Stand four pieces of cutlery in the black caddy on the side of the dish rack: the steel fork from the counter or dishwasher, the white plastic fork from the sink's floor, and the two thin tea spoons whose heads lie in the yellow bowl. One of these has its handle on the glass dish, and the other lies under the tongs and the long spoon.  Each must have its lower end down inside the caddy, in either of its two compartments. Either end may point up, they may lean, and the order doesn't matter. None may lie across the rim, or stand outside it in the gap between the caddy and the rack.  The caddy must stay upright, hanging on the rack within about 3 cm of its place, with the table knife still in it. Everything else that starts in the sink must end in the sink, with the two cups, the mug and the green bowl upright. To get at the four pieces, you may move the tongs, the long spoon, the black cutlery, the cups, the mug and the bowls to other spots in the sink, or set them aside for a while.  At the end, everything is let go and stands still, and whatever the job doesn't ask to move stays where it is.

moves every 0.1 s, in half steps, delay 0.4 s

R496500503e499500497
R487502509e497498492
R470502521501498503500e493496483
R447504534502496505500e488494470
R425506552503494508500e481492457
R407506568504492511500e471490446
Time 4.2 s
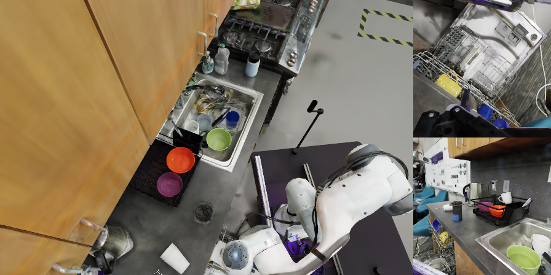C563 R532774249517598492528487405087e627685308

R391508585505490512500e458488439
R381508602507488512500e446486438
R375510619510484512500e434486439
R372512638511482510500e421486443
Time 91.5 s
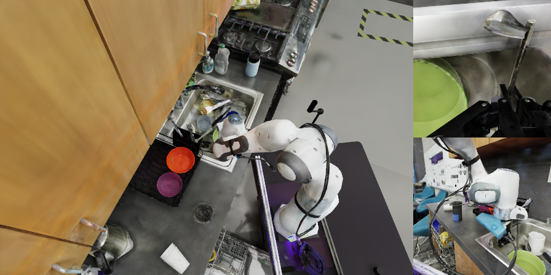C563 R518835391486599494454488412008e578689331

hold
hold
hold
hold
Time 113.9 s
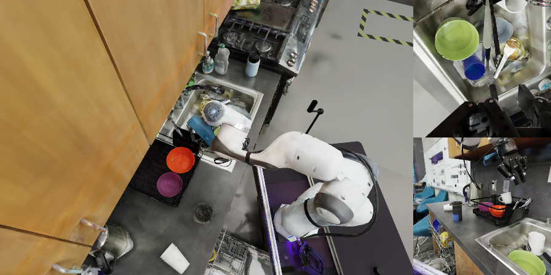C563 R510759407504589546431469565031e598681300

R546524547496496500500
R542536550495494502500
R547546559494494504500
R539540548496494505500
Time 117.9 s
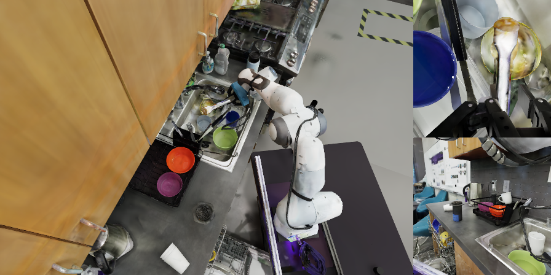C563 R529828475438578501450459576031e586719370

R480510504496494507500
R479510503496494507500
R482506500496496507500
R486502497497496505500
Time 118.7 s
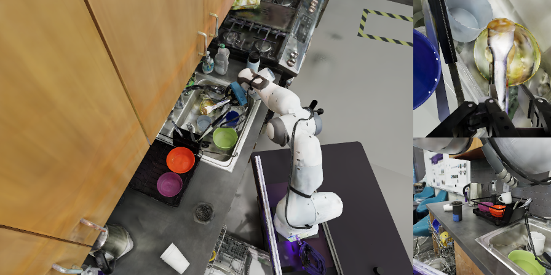C563 R524833478432573498452458577031e586728375

R493496492
R495498496
R497500496
hold
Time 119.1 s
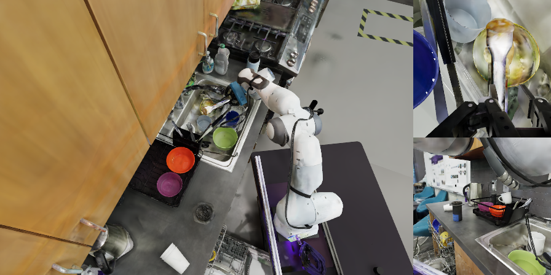C563 R523833478431573497452458577031e586729376

hold
hold
R488512497505498498500
R478524496508498497500
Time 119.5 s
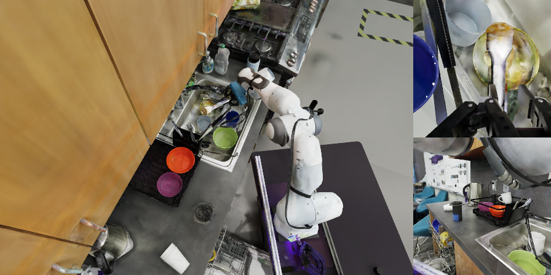C563 R523833477431572496452458577031e586729376

R470536494513496497500
R465544494513498497500
R475536497511500496500
R481532497508502497500
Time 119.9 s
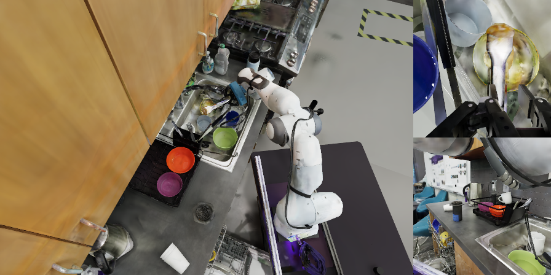C563 R522833477431572496451457576031e586730376

R485526499505502498500
R490518502
R490518502
R490518506
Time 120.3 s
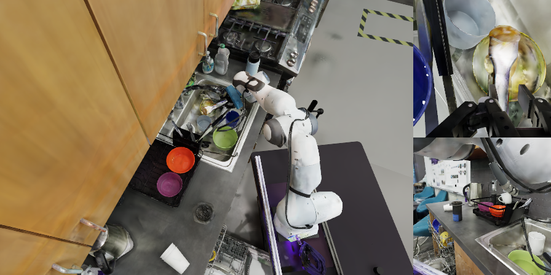C563 R517837476431572497449454573031e584731376

R490516506
R489516508
R488516510
R488516512
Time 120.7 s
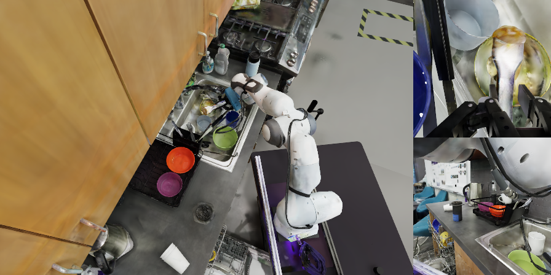C563 R515840475431572497449454572031e583733376

R488514512
R490512511
R492510512
R495508511
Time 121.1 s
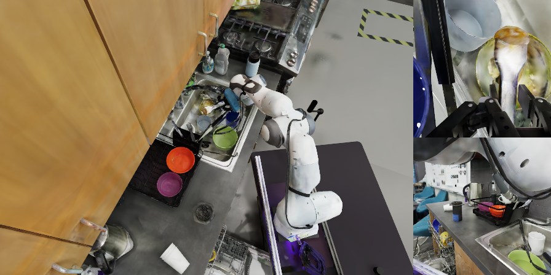C563 R513842475431572497449454572031e582734377

R497506512
R497504510
R497504510
R497504510
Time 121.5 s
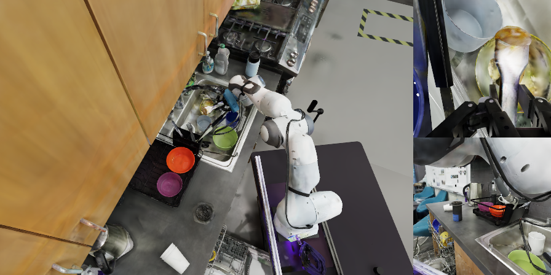C563 R512843475431572497449454572031e581735377

R498504508
R500504504
hold
hold
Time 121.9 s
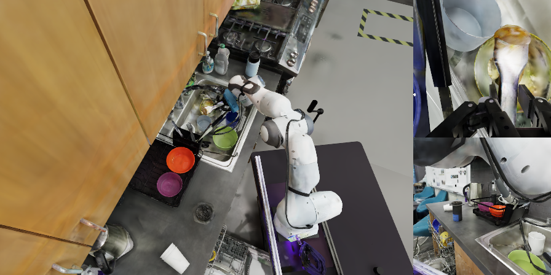C563 R512844475431572498449453572031e581735377

hold
hold
hold
R500498500500500500469
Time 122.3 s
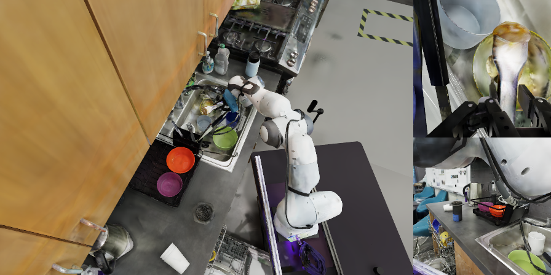C563 R512844476431573500449453572031e581736377

R500498500500500500469
R500498500500500500471
R501500498498500499476
R501500498498500499476
R501500498498500499476
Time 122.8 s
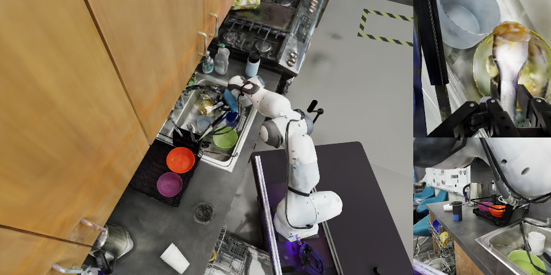C563 R512844476431573500450453572026e581736377

hold
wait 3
R504490500
R508480502
R512470503
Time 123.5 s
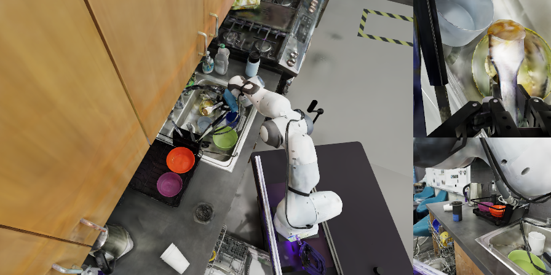C563 R512844476431573500450453573023e581736377

R517462502
R525452499
R533446496
R541438493
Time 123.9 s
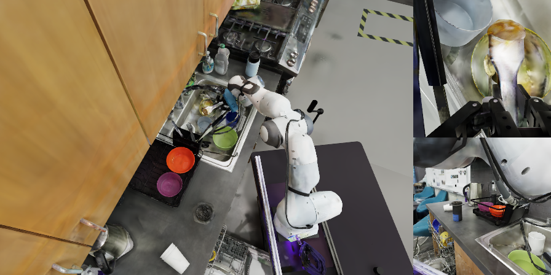C563 R512844477431573500450453573023e581736377

R546436492
R552432485
R553432479
R558424477
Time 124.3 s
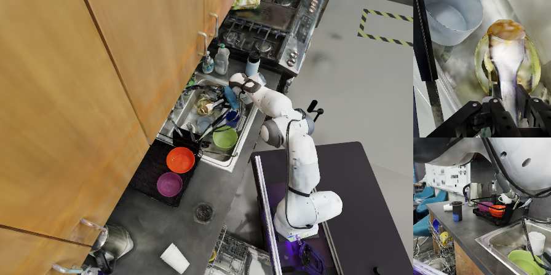C563 R513840479431572501451452573023e581734377

R561418476
R562410473
R565406472
R554428475
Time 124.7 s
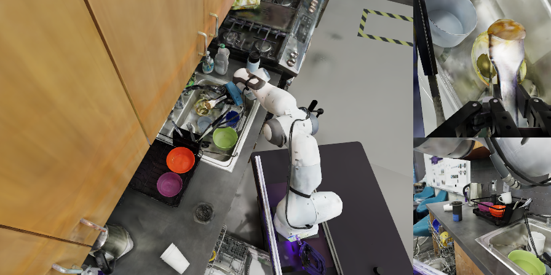C563 R517831479430572500451452573023e584729375

R545454477
R530478475
R520494472
R515500474
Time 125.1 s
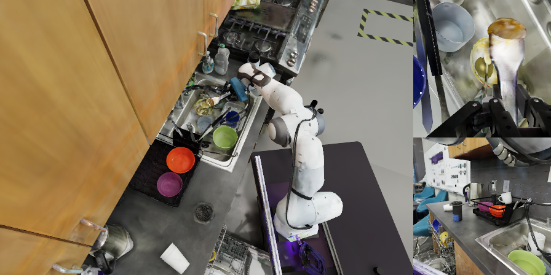C563 R522819478430572500451452573023e586722372

R514498476
R513492482
R511490487
R508490493
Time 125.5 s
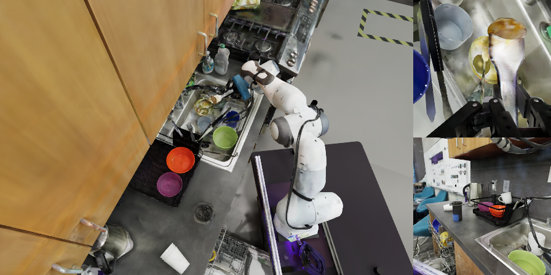C563 R525816478431572501451452573023e588718370

R504496495
hold
R497504501
R496504503
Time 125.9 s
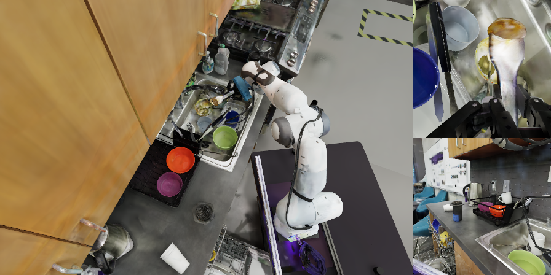C563 R526815476432573499450454573023e588717369

R496502505
R497502505
R497502505
R497502505
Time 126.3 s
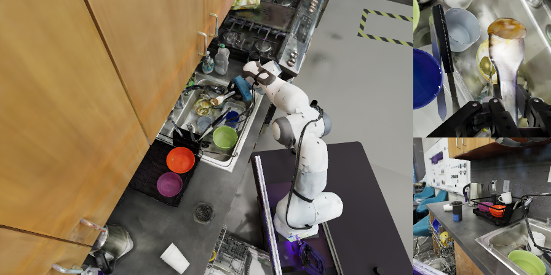C563 R527815475432573499450454573023e588716368

R497502505
R497502505
R497502505
R497502505
R497502505
R497502505
R497502505
R496502505
R496500503
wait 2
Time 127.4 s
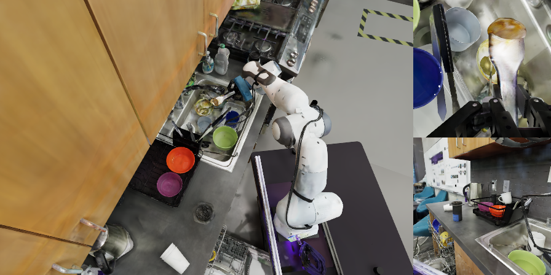C563 R527815475432573499449454573023e588716368

hold
hold
hold
hold
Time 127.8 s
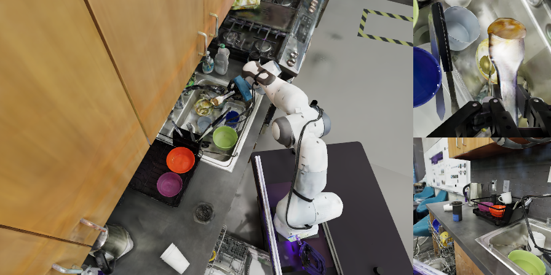C563 R527815475432573499449453572023e588716368

hold
R517486479502504487490
R533474456503506477490
R543466443504506469490
R550456420505508462490
R556450405504510460490
R558452399504510460490
R556456390504510460490
R555462384504512460490
R550466384503512462490
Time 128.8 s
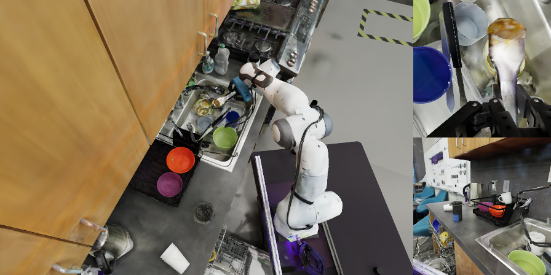C563 R530812471441581502444458572023e586709363

R543474381503512462490
R535480379506510461490
R531486386507510463490
R520500387507510463490
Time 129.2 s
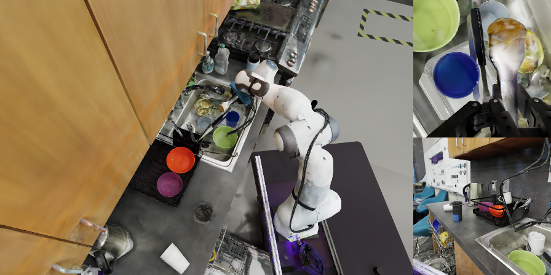C563 R534807461455589504440466573023e584699352

R510512389508510461490
R509518404508510466490
R498534419508510466490
R492550429508510466490
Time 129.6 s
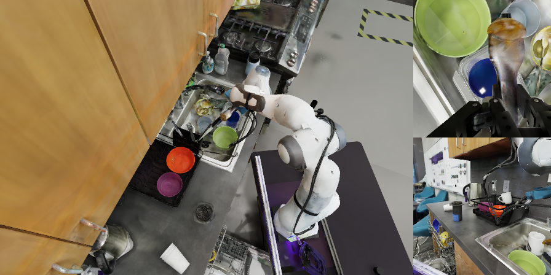C563 R537805445476597507437479574023e584691338

R494548448508508470490
R492556462507506477490
R494564477506504483490
R499572488505504489490
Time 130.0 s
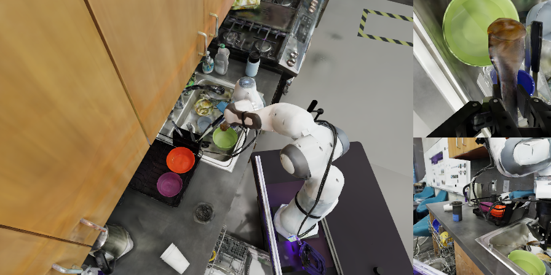C563 R536809433496599509436490576023e583688332

R501576494504502495490
R502576496
R502570496
R502550496
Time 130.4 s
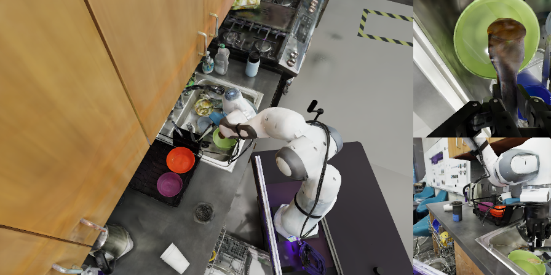C563 R533817426508599511437496578023e579689332

R502542496
R502534496
R502528496
R504526497
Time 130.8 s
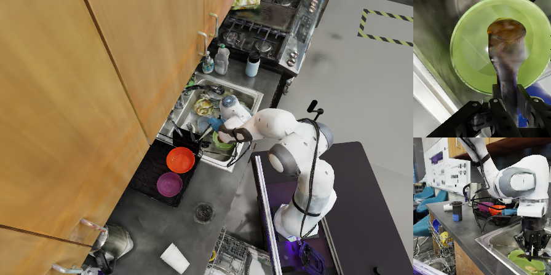C563 R532828425509599511438497578023e575693337

R505524498
R507522499
R507522499
R507518499
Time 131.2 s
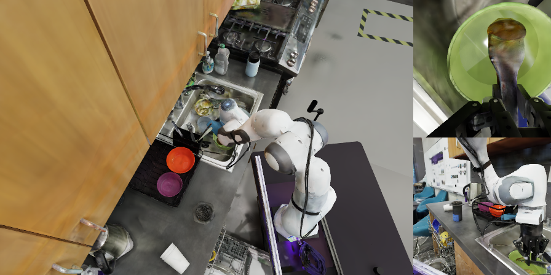C563 R531833425509599512438497578023e573695339

R508520497
R509524495
R509522495
R509522495
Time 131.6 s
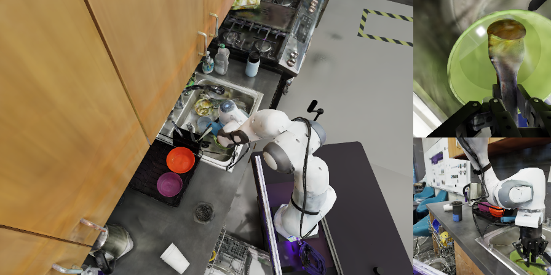C563 R530835425509599512438496578023e572696340

R510522494
R510522494
R510522494
R510522494
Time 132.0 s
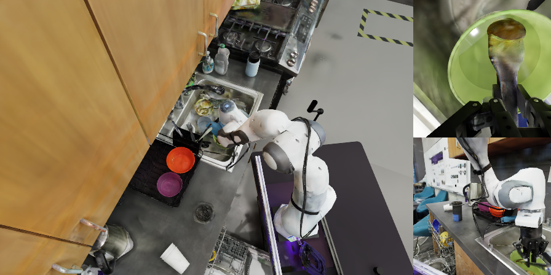C563 R530835425508599512438496578023e572696340

R510522494
R510522494
R506512496
R500502500
R500502500502502496518
R500502500502502496518
R503502499502502496518
R504502500502500496511
R508502502
R508502502
R504502500
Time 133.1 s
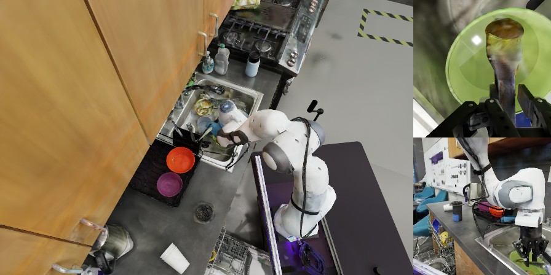C563 R529835425508599513438495578034e571696340

hold
hold
hold
hold
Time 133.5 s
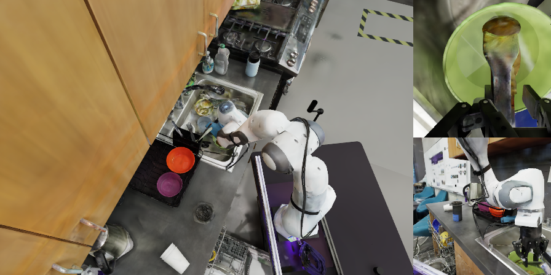C563 R530835425509599513438495578041e571696340

hold
R507476504
R514452507
R521426512499502502500
R525406517
R531384528495506515500
R536370540489512528500
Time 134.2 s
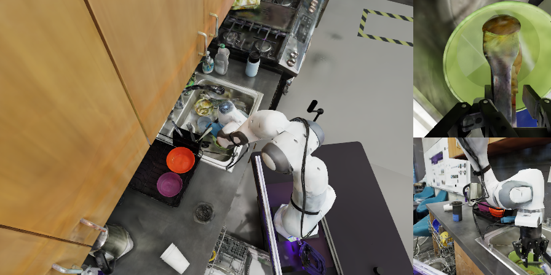C563 R530835426510599514438496578041e571696340

R542374563485518539481
R544380584484520546481
R534412590486516542484
R520444590488514539494
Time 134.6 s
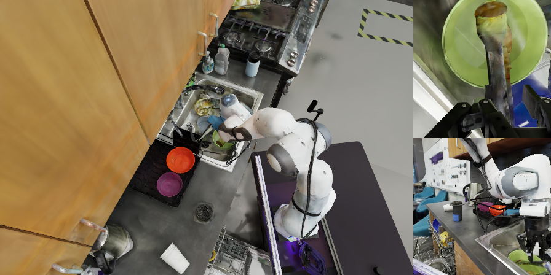C563 R533823430509599513441494581041e575693337

R505468589490512535500
R492488565491506527500
R489506573490506524500
R484516582492506525500
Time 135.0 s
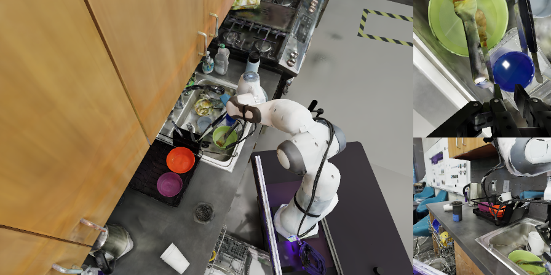C563 R542806442491599507453489587022e583690336

R486520596491508527500
R488516579493506523500
R484526582494504522500
R477536582496504522500
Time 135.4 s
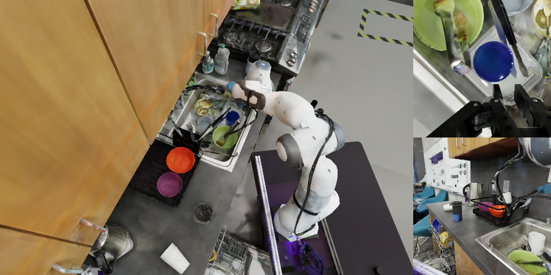C563 R543803452480598505460487591022e583693342

R472542589495506524500
R476536571497504521500
R473544569497504519500
R466552568497502519500
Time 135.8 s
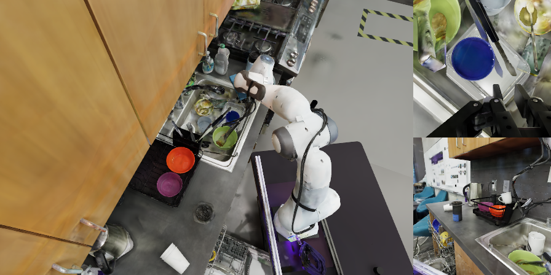C563 R543806463473596503465487593022e582700351

R460556567497502521500
R466546559497502519500
R468544551498502517500
R470538543499500515500
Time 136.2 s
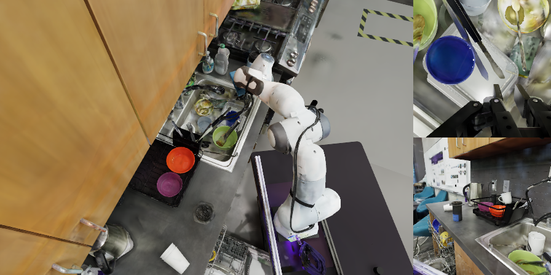C563 R542812471468595502469487594022e581707359

R471532537500500513500
R473526531500500513500
R478520527498500513500
R481516524498502513500
